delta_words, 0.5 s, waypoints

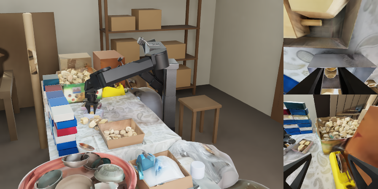R -216 620 2173, -93 37 -8, -10 -3 99, 99. L -344 797 1824, -1 100 -7, 99 0 -12, 33. Base. Camera 816, 0 34 94, 100 0 0

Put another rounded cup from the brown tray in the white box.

R tipaway 0 L away 1 tipaway 0 open 15
